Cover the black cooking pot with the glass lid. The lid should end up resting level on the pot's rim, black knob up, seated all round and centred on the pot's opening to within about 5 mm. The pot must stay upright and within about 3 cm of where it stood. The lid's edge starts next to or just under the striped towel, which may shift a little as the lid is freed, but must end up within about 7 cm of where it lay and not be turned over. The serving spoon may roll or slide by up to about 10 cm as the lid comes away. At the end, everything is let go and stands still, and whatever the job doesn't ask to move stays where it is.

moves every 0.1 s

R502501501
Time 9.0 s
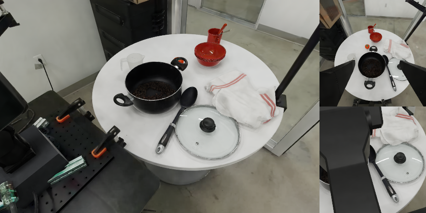C549 R465530369550564558574502433086

R509504503499501501500
R518509507497503502500
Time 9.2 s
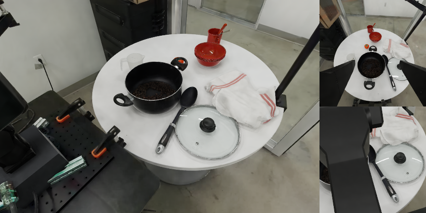C549 R467530370551565557574502433086

R527515509496505503500
R536522510496505505500
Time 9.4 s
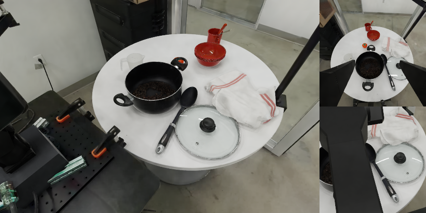C549 R474534372551568553571502429086

R544528509495506506500
R550535508494508506500
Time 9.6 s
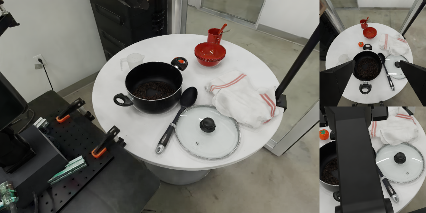C549 R483541373550572548567502426086

R554544507493508507500
R558551503493509507500
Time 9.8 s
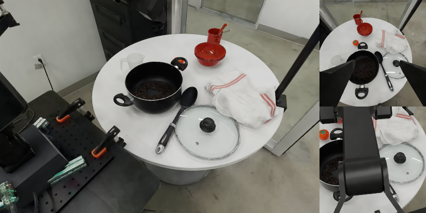C549 R491548374549576543564502423086

R560559496493510508500
R559565491494510509500
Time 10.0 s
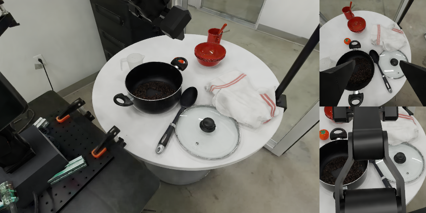C549 R506563373547582534557502418086

R556571486494509509500
R550574481495509509500
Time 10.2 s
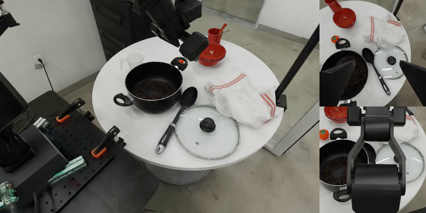C549 R517578369543586527551502414086

R544577476495509509500
R538576473495509509500
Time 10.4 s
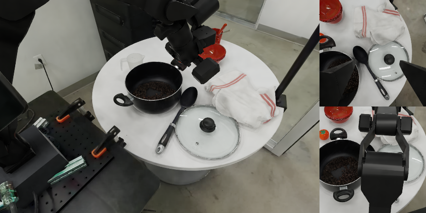C549 R525594364539589522545502411086

R531572472496508508500
R523566472497507507500
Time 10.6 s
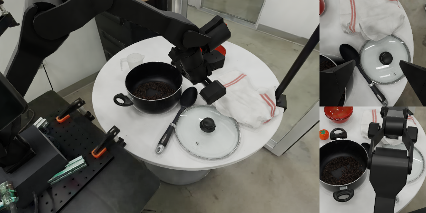C549 R531608358535592517540502408086

R516558474497506506500
R511548478498505505500
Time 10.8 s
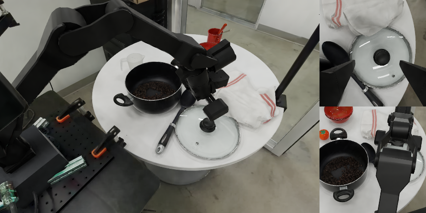C549 R533619353532594514536502407086

R507536484499504504500
R504521490500502502500
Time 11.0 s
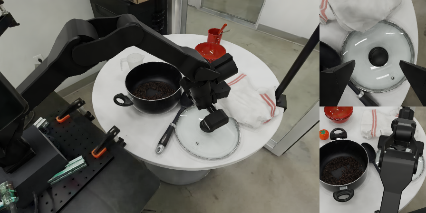C549 R534626349530595512533502406086

R502507497
hold
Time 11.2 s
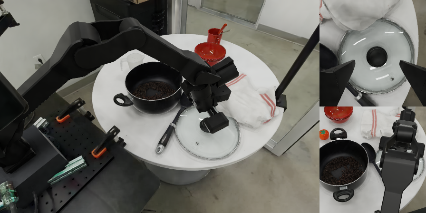C549 R535627349530595512533502406086

hold
hold
hold
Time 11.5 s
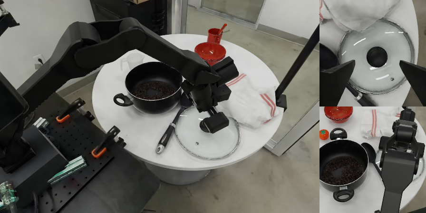C549 R535627349530595512533502406086

R500505500500500500478
R502508501500500500478
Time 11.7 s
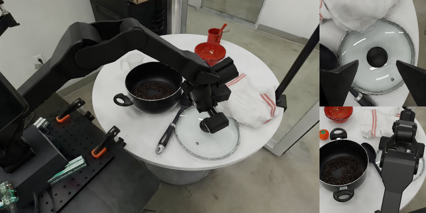C549 R535628349530595512533502406064

R502510501500500500492
R502508501500500500510
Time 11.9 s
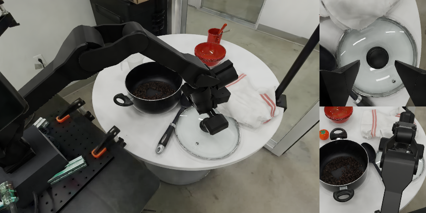C549 R535630349530595512533502406066

R503506501
R503506500
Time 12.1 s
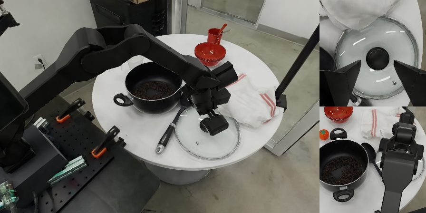C549 R535631349530595512533502406063

R502506500
R501506500
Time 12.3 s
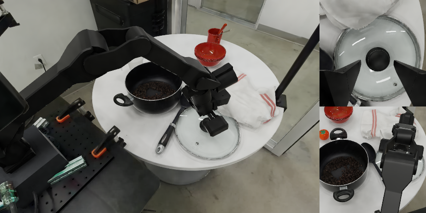C549 R536632349530595512533502406063

R502505500
R501504501
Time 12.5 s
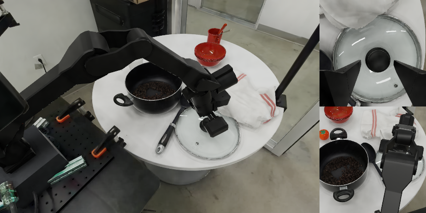C549 R536633349530595512533502406063

R502503501
R501504501
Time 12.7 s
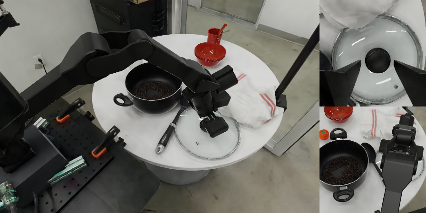C549 R536634349530595512533502406063

R501504501
R501504500
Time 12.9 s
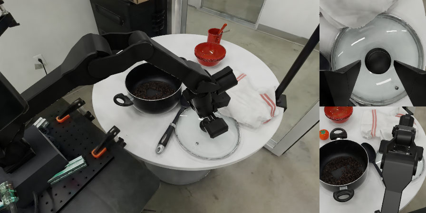C549 R536635349530595512533502406063

R502504501
R502504500
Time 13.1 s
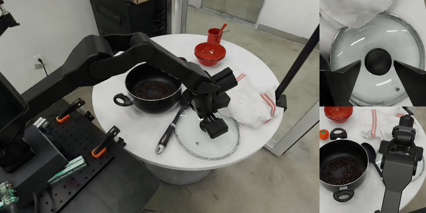C549 R537636349530595512533502406063

R502504500
R501505501
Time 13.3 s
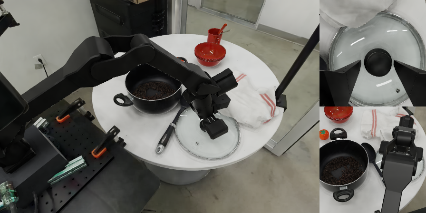C549 R537637349530595512533502406063

R501503501
hold
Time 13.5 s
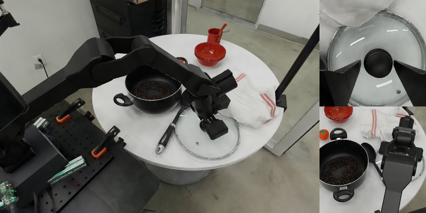C549 R537638349530595512533502406063

hold
hold
hold
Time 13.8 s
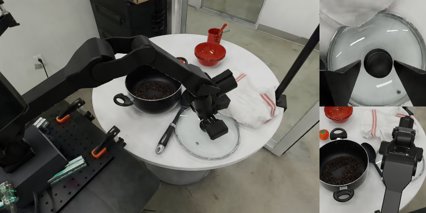C549 R537638349530595512533502406063

R500500500500500500460
R500500499500500500460
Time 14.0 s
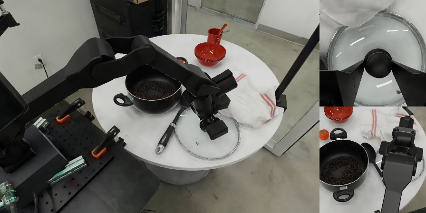C549 R537638349530595512533502406045

R500500500500500500460
R500500500500500500461
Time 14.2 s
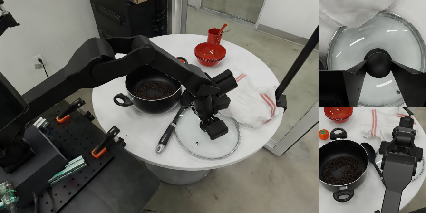C549 R537638349530595512533502406041

R500500500500500500461
R500500500500500500461
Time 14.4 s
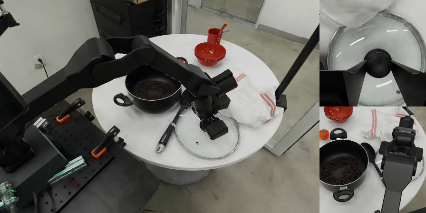C549 R537638349530595512533502406041

R502499495
R503498490
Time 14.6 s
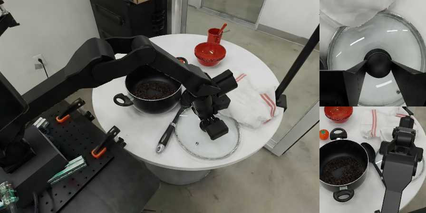C549 R537638349530595513533502406041

R504496486
R504495486
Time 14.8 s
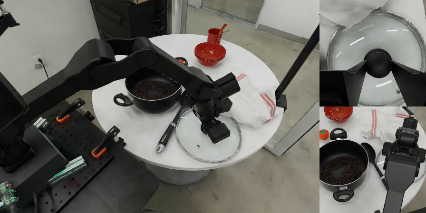C549 R538638346529595512533502406040

R504491489
R504487491
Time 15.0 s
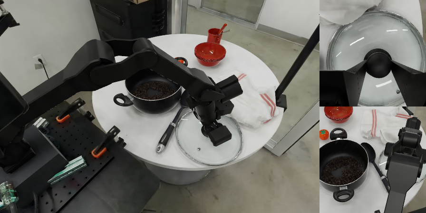C549 R538637343528595512533502405040

R504483495
R503482498
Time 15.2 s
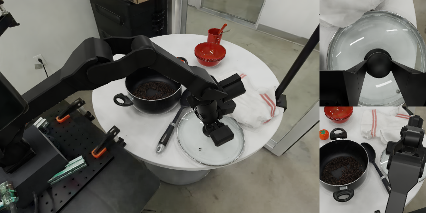C549 R538634342528595512533502405040

R503481499
R502483499
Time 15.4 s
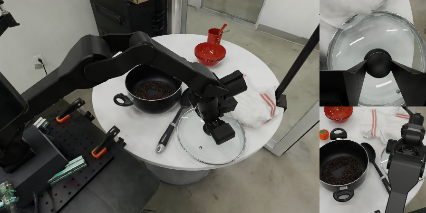C549 R538631342528595512533502406040

R502483500
R502483501
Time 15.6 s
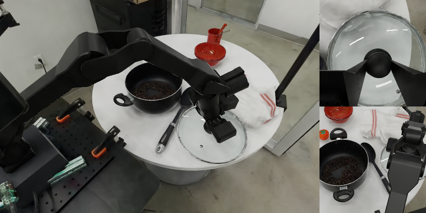C549 R538629342529595512533502406040

R502482501
R502481501
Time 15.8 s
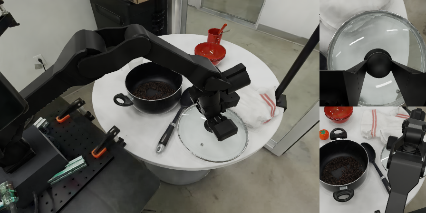C549 R538625342528595512533502406040

R502480501
R502481501
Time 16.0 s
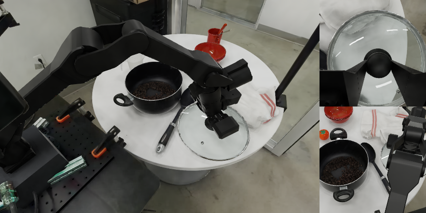C549 R538622342528595512533502406040

R502481501
R502481501
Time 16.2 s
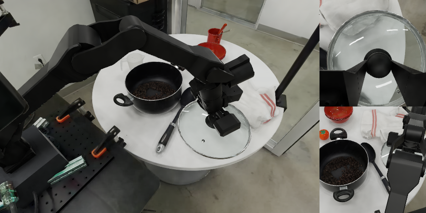C549 R539619342528595512533502406040

R502487500
R502487501
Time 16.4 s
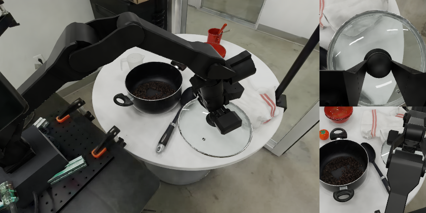C549 R539617342528595512533502406040

R501485503
R501481503
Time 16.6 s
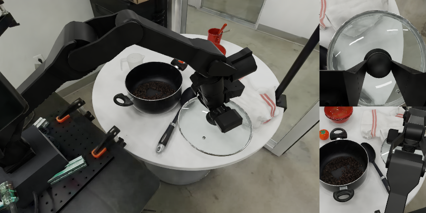C549 R539615343528595512533502406040

R502480503
R501482502
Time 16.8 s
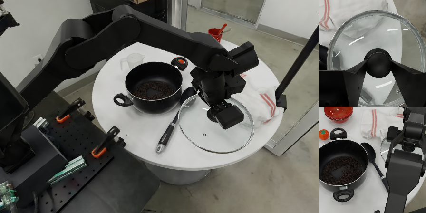C549 R539612343528595512533502406040

R501482502
R501481504
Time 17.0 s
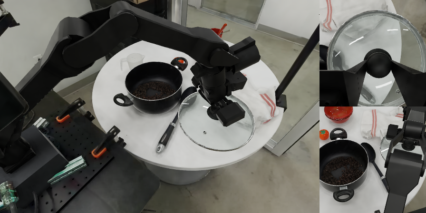C549 R539609344528595512533502406040

R501480503
R501486502
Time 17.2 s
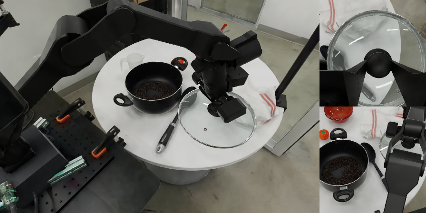C549 R539607344528595513533503406040

R502492501
R502496501
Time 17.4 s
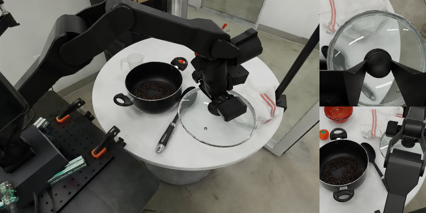C549 R539606344528595513533503406040

R501497500
R501496500
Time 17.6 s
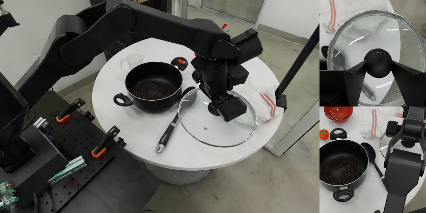C549 R539606344528595513533503406040

R501497500
R501497500
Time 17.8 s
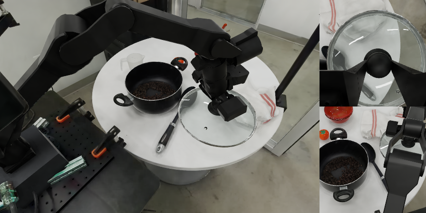C549 R539605344529595513533503406040

R501497500
hold
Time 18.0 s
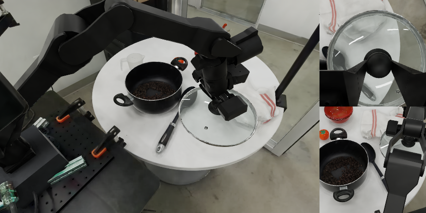C549 R539605344529595513533503406040

hold
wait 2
R495500510500498500490
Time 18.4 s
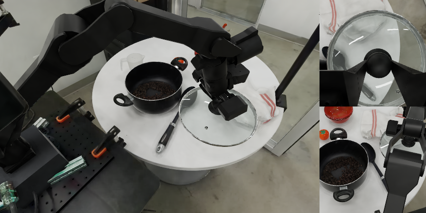C549 R539605345529595513533502406040

R480501535499492500490
R458501567500484501490
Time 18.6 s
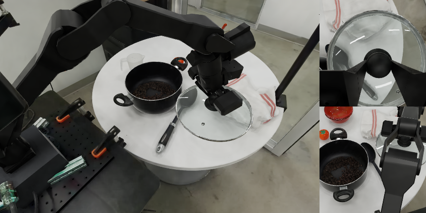C549 R534605352528595513539501408040

R435500590500477501490
R419501593500474500490
